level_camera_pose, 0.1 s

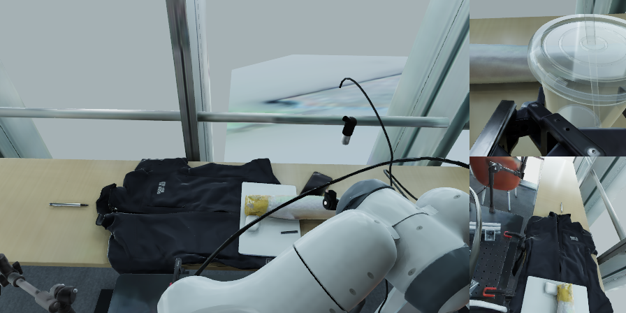R 600 897 577, 11 43 90, 99 -1 -11, 75. Camera 978, 0 70 71, 100 0 0
R650724394511543590599499489075

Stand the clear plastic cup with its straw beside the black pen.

R645696397502543590600501497035
